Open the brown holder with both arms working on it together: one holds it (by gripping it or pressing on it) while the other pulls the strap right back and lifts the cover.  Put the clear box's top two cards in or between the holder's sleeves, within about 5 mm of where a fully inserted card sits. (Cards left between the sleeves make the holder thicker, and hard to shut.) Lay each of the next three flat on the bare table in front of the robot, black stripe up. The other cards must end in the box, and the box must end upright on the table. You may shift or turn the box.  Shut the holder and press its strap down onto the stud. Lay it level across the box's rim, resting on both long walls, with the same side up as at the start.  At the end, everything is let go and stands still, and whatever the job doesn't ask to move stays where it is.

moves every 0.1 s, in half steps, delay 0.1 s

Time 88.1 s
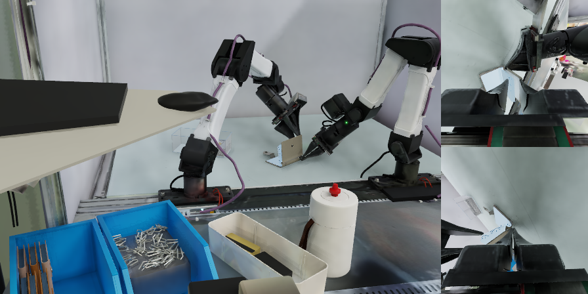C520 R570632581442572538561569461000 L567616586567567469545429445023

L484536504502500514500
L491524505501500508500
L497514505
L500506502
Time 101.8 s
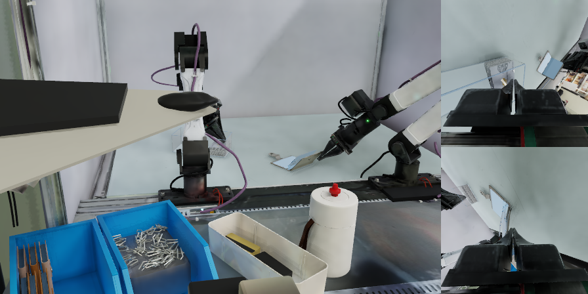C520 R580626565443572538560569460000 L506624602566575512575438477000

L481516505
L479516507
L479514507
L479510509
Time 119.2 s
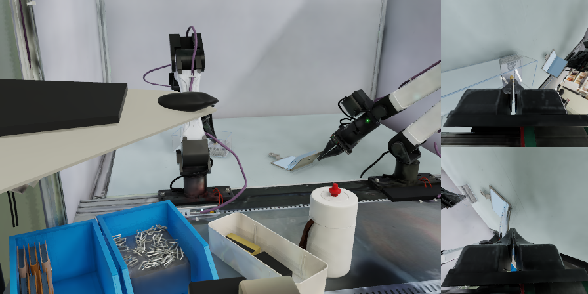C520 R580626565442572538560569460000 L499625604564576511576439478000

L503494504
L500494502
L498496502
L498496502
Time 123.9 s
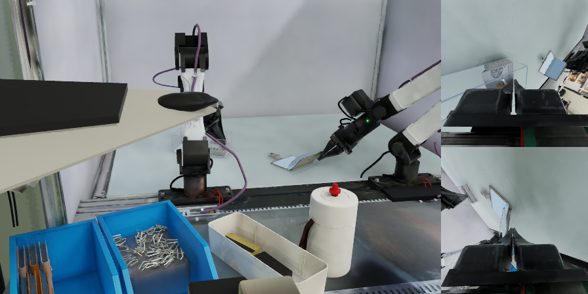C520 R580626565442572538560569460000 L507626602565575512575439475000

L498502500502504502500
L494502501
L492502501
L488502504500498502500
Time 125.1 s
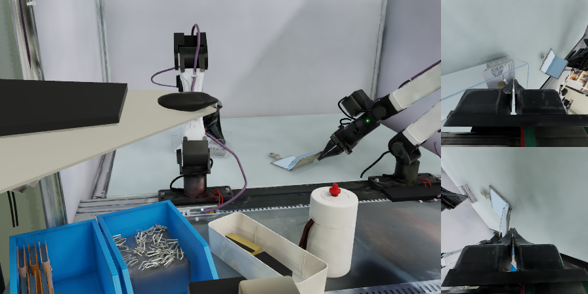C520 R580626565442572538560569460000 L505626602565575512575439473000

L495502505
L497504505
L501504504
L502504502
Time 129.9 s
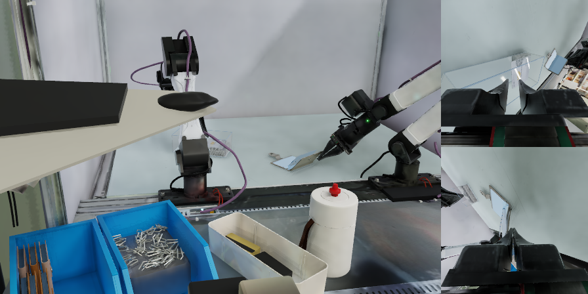C520 R580626565442572538560569460000 L489623608565575511575438477022

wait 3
L500506500
L500514498
L506518497
L511524494
L521524489
L526522486
L525514488
L525504494
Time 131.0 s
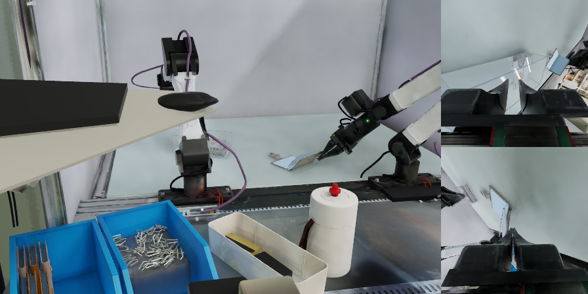C520 R580626565442572538560569460000 L490626606566575511575437478022

L518504497
L514508498
L509512495
L507514495
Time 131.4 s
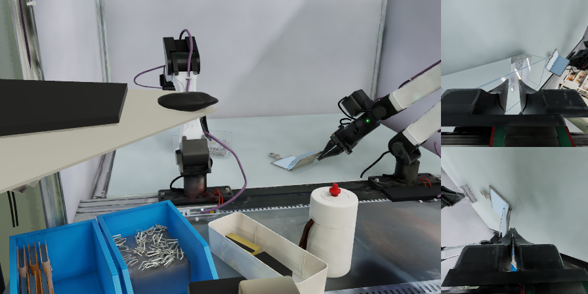C520 R580626565442572538560569460000 L491626607565575512575438477022

L505514495498498500493
L503514495498498500493
L503514495496498501489
L501512494496498501494
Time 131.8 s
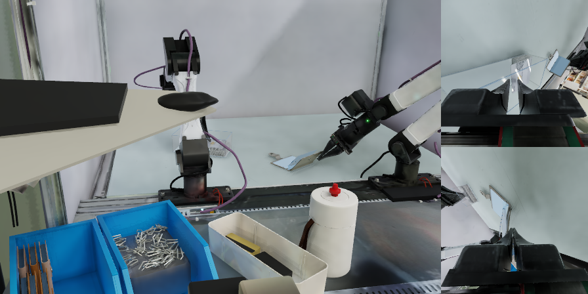C520 R580626565442572538560569460000 L491627607565575512575438477015

L503506493496498501494
L505500493
L507490493496498501492
L509482493496498501494
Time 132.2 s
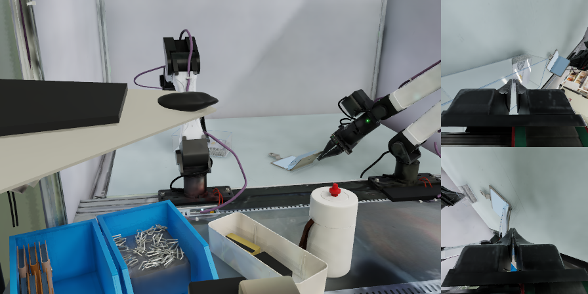C520 R580626565442572538560569460000 L491627607565575512575438477006

L513470492
L517458491
L521450491
L523444491
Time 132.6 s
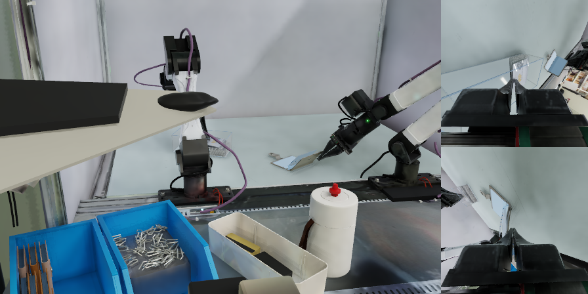C520 R580626565442572538560569460000 L492624607566574513575438477004

L519436491502500512498
L515426492503498522498
L513418492504498530498
L511414492506498538498
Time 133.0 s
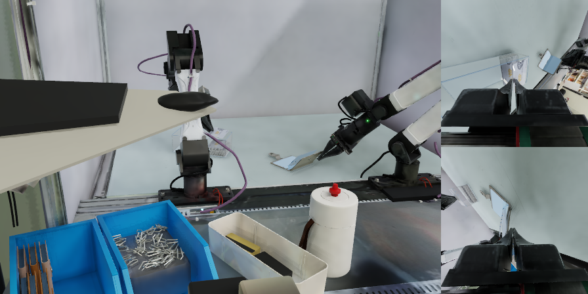C520 R580626565442572538560569460000 L495614606564576514576441475004

L503444492500496530498
L494478489495494523498
L488506488492492515498
L486516490492494511498
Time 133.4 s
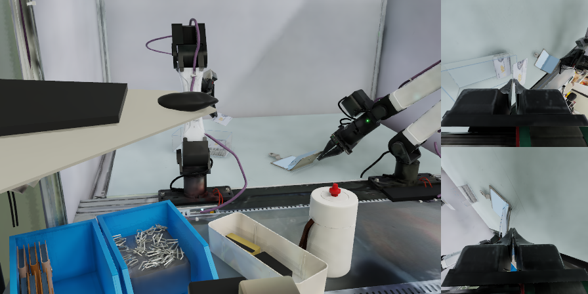C520 R580626565442572538560569460000 L498603606556581517581450471004

L489514494494494511498
L491514493493496509498
L493514493495496509498
L493510495495498505498
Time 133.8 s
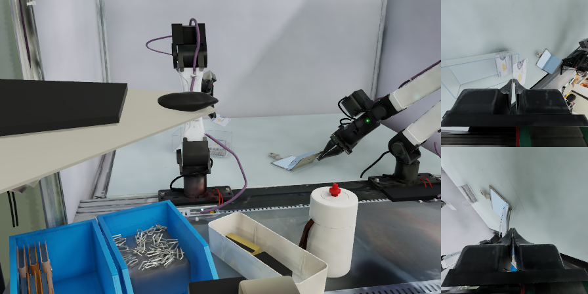C520 R580626565442572538560569460000 L496604606553583516583452474003

L497508494
L499506496
L502504498
L502504498
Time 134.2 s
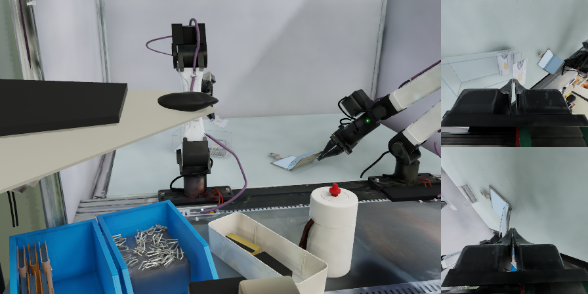C520 R580626565442572538560569460000 L496604605551584516585453475003

L502504498
L502504498
L502504500
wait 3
L531504491500502498498
L558508481500506498498
L572508479500508498498
L581494486505514495498
L580484494509518491498
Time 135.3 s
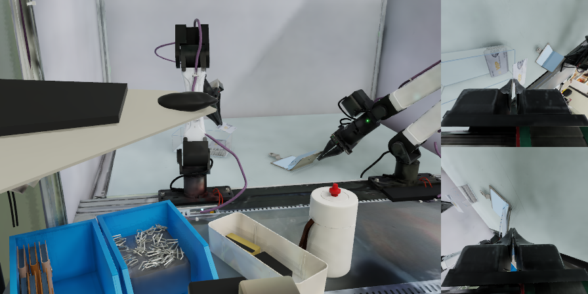C520 R580626565442572538560569460000 L504609600553585507583451475003

L570484496511518490498
L579492488506524487498
L585502485504526483498
L579504488504526483498
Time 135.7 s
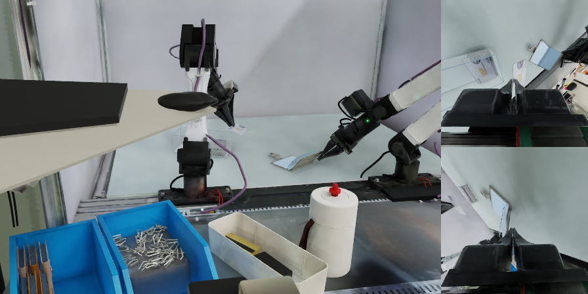C520 R580626565442572538560569460000 L514609597554584501579449466003

L583518486499528482498
L583530486497530482498
L577532487497528482498
L583532486499530482498
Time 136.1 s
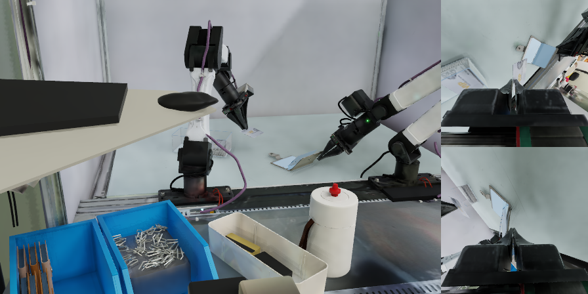C520 R580626565442572538560569460000 L525612593558581491572444459003

L585528487501532480498
L580524492503530479498
L584528492501530480498
L581522498505528479498
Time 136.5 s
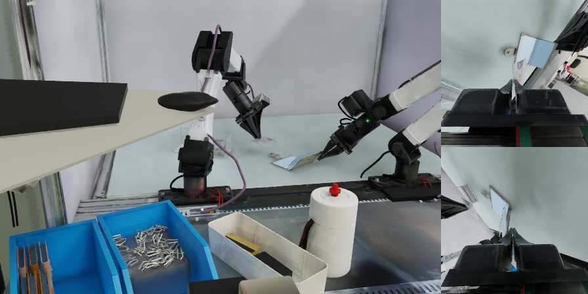C520 R580626565442572538560569460000 L536618588559578478563439452003

L579516502507528477498
L562508507507520481498
L554506508508514483498
L546504511508510485498
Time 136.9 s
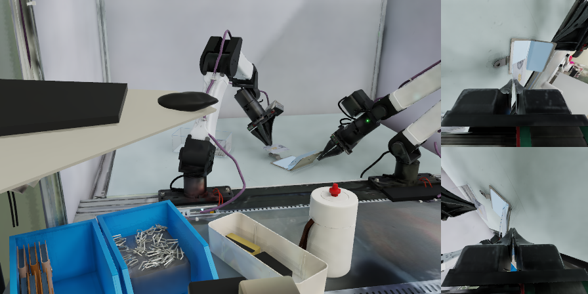C520 R580626565442572538560569460000 L545623585559575470554435447003

L546506511508508485498
L546508509506506485498
L542508510506506487498
L538504511504504487498
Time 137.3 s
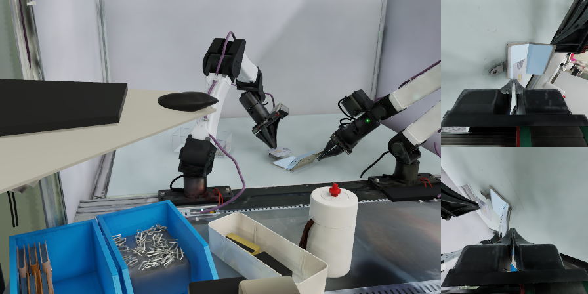C520 R580626565442572538560569460000 L549625584560574468551435444003

L536504509504502489498
L536504509503502490498
L536504509503502490498
L531502508503502490498
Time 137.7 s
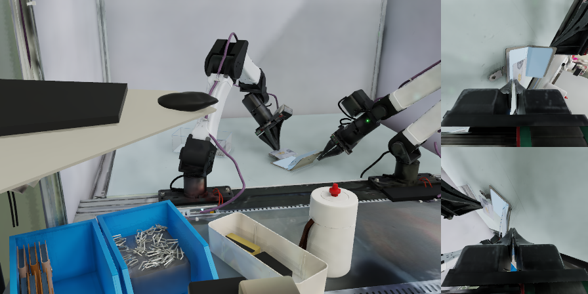C520 R580626565442572538560569460000 L551626584560573468550435443003

L526500510503500490498
L522494511503500490498
L520494511503500490498
L520494509501500490498
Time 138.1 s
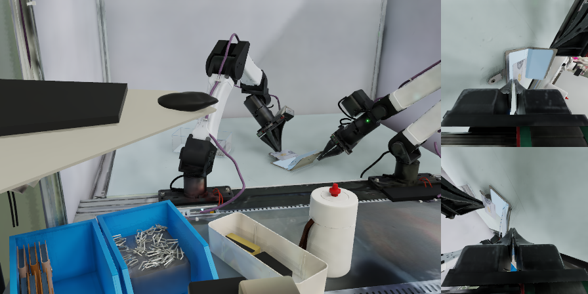C520 R580626565442572538560569460000 L552627584560573468549435442003

L520494509501500490498
L518494510501500492498
L513494508503500493498
L509494507
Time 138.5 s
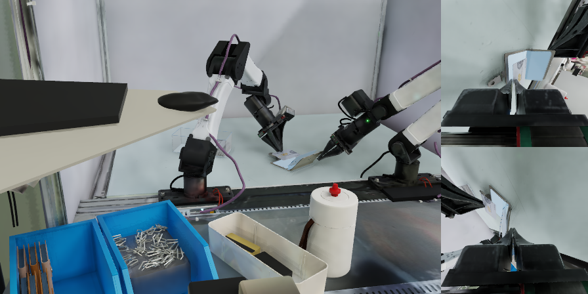C520 R580626565442572538560569460000 L554627584562571468547433443003

L505496503
L500496502
hold
hold
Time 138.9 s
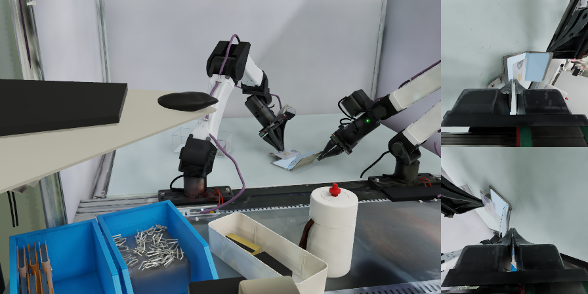C520 R580626565442572538560569460000 L555627585563571468546433442003

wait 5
L500506500
L502514500
L502520498
L501526496
L501528492
L498534488
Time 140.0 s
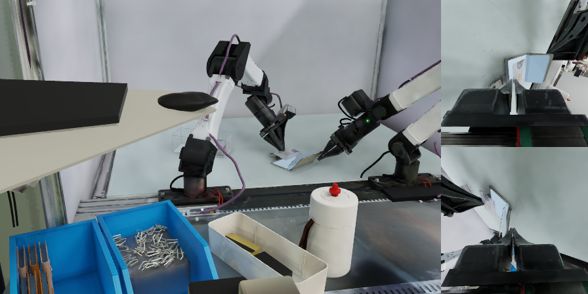C520 R580626565442572538560569460000 L556627586564571470545434440003

L496540484493500505498
L494540485493500505498
L492538485493500505498
L491534483493500505498
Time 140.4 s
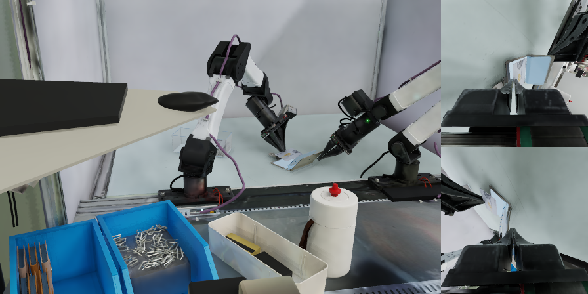C520 R580626565442572538560569460000 L557628587565570471545434440003

L491532481491500505498
L491530481491500505498
L491530483491500505498
L491526483493500505498
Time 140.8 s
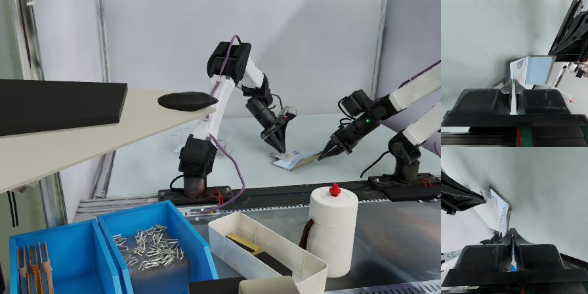C520 R580626565442572538560569460000 L556629586564571470545434440003

L494518489495500505498
L497506496
L498504500
L496504503
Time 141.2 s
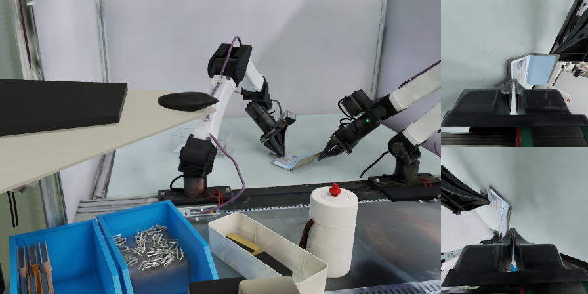C520 R580626565442572538560569460000 L556632584564570468546432443003

L496504503
L496504503
L496504503
L496504503
L496504503
L496504503
L496504503
L496504503
L496504501
L495506497
L497502494502500502514
L499500492500500502507
L499498492500500500508
L503492493
L500488498
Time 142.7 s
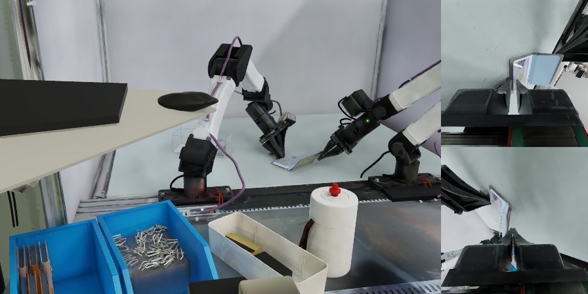C520 R580626565442572538560569460000 L555633584562572469548434442010

L496486503
L491476509
L488468514
L488448518501502496496
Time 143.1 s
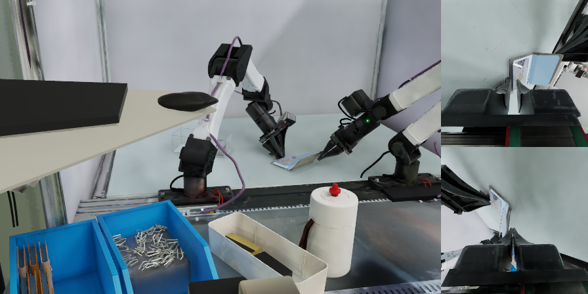C520 R580626565442572538560569460000 L555633584561572468548434442011

L489430520501500492500
L465412523501490494500
L441402523501480496500
L417396526504468497500
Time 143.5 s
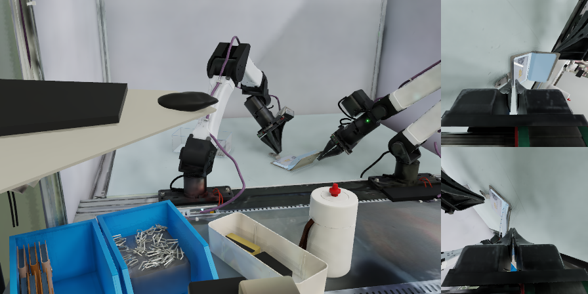C520 R580626565442572538560569460000 L552629587560574469550435442004

L407382530510460497500
L408396524510458499500
L414418519508458499500
L435444512502466500500
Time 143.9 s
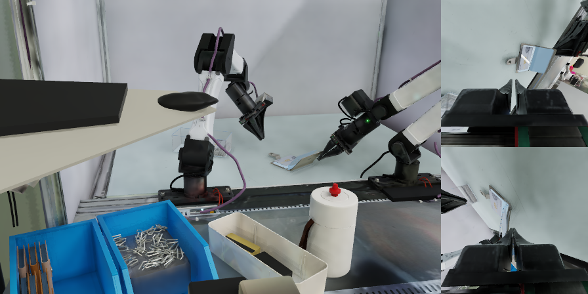C520 R580626565442572538560569460000 L537618594562577484562440449004

L433464512502466498500
L430470518504466497500
L436468518508468497500
L431462528514466498500
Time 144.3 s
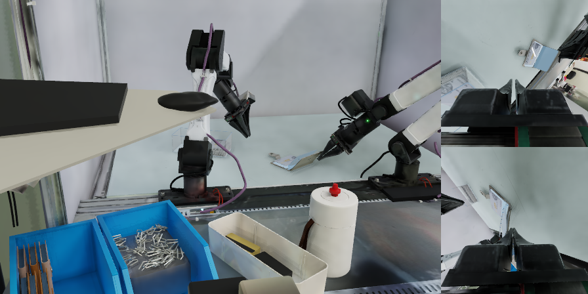C520 R580626565442572538560569460000 L525617595560580492572442462004

L432462532516466498500
L442462529516470498500
L434466532514474496496
L430468531514478496500
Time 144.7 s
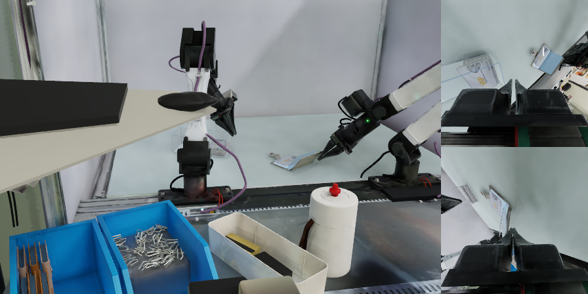C520 R580626565442572538560569460000 L513617599557582503579446472002

L433468528513482494500
L462490520510488486500
L494506511509496478500
L517516506506502473500
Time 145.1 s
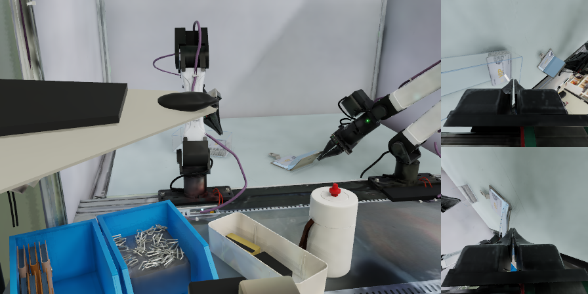C520 R580626565442572538560569460000 L502617602556582510583447481000

L529524502506504475500
L529520504507504477500
L529508506509502480500
L526500510511502480500
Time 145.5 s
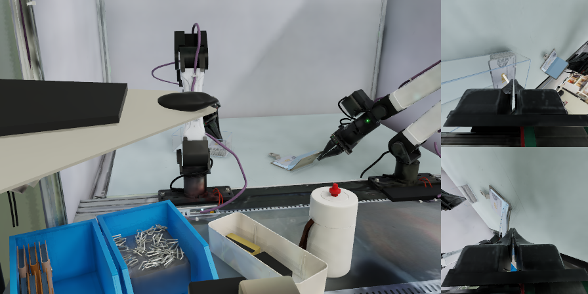C520 R580626565442572538560569460000 L503624601558581509581444482000

L524494511512502482500
L525496506510502482500
L527496504508502483500
L527496502506502483500
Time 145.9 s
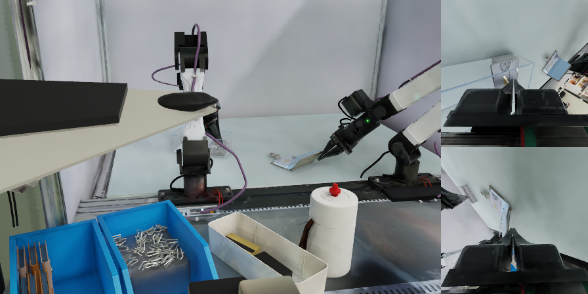C520 R580626565442572538560569460000 L503626602559580511580444480000

L525496502506500483500
L523500503504500485500
L522500501504500485500
L518500501504502487500
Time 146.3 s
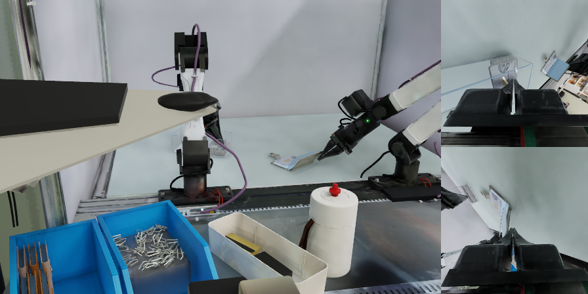C520 R580626565442572538560569460000 L504626602560579511579442480000

L518500501504502487500
L518500501504502489500
L518500501504502489500
L518500501504502489500
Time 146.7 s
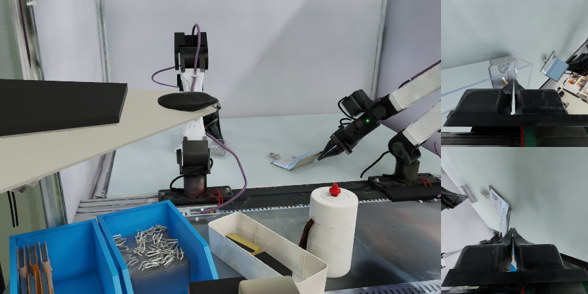C520 R580626565442572538560569460000 L504626602561578511579441480000

L514500500503502492500
L512500500503502492500
L512500500503502493500
L510500501503502493500
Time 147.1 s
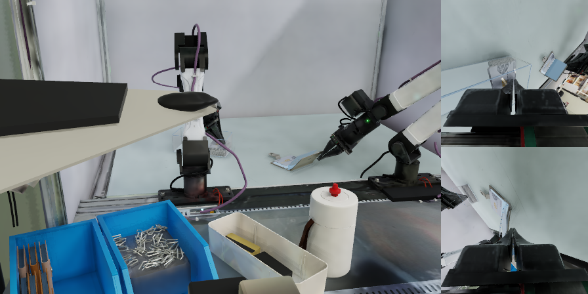C520 R580626565442572538560569460000 L505626602563577512577440479000

L508500501
L504500499
hold
hold
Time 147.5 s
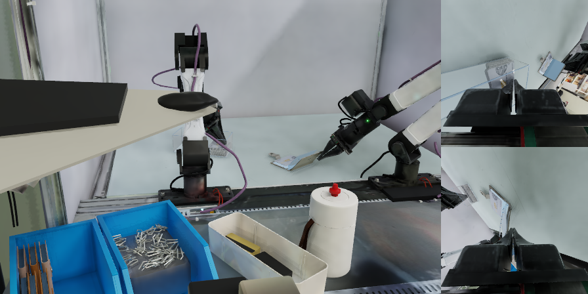C520 R580626565442572538560569460000 L507626602565575512575438478000

hold
L494500499
L494500499
L494500499
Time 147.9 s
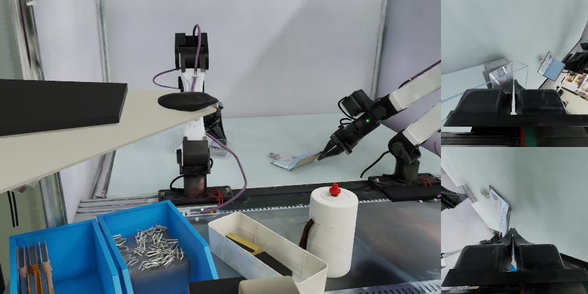C520 R580626565442572538560569460000 L507626602566574512575438478000

L494500499
L494500499
L490500499498498502500
L490500501
L488500502498496502500
L484500502
L482500503498494502500
L478500503498494502500
L480500503498494502500
L484500502
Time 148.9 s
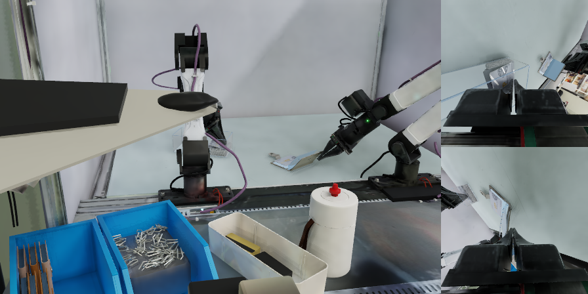C520 R580626565442572538560569460000 L507626602566574513575438478000

L488500502
L488500502
L488500502
L488500502
L490500501
L492500501
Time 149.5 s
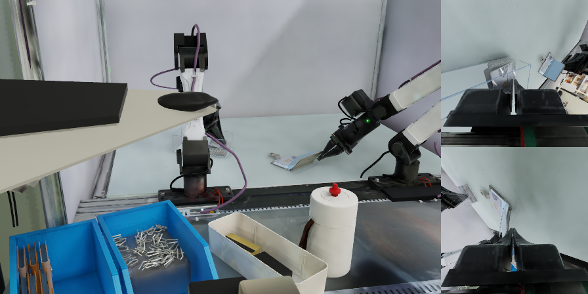C520 R580626565442572538560569460000 L506626602565574513575438479000

L494500501
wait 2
L502498500
L504498499500502502500
L508498499
L510498499
L510498499
L510498499
L508494499
L508490499
L506488499
L506484499
L506484499
L506484499
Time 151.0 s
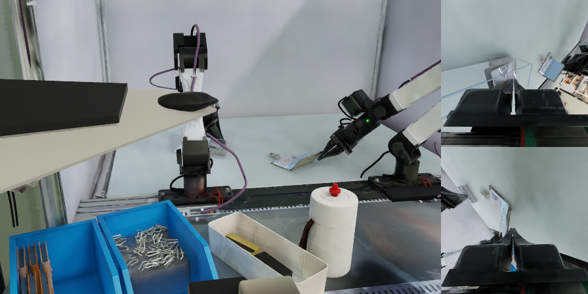C520 R580626565442572538560569460000 L505626602565575513576438481000

L506484501
L507484503
L507484503
L507486503
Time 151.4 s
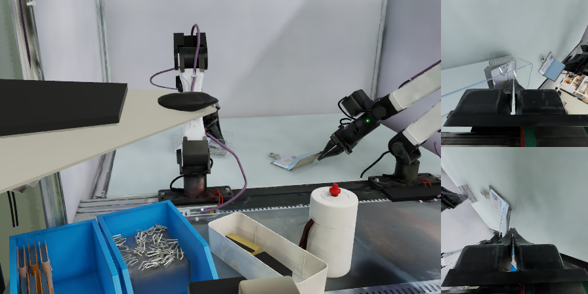C520 R580626565442572538560569460000 L505626602564576512577439481000

L505486503
L505486503
L505488503503502495500
L507488505503502493500
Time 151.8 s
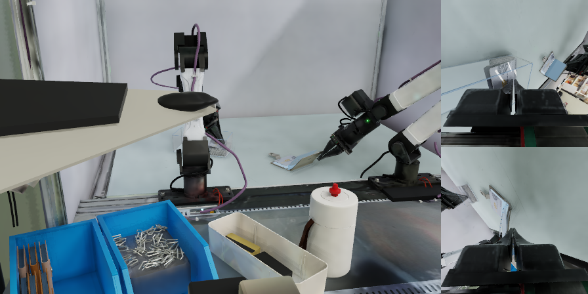C520 R580626565442572538560569460000 L505626602563577512578440481000

L507490505503502493500
L507490505503502493500
L507492503503502493500
L507492503503502493500
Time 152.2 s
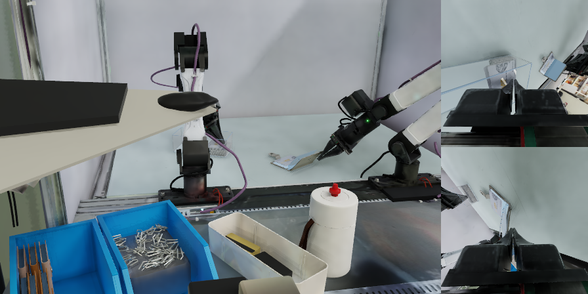C520 R580626565442572538560569460000 L505626602563577512578440481000

L506494501
L504496501
hold
hold
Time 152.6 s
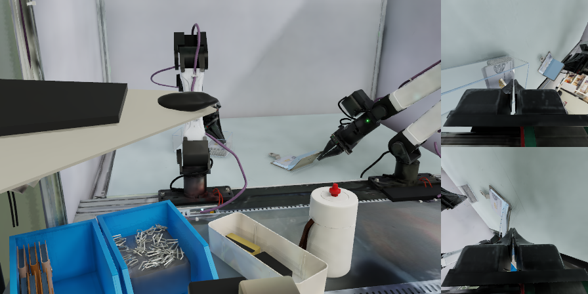C520 R580626565442572538560569460000 L506625602565575512576438480000

hold
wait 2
L504502499
L510504499500502502500
L510504499
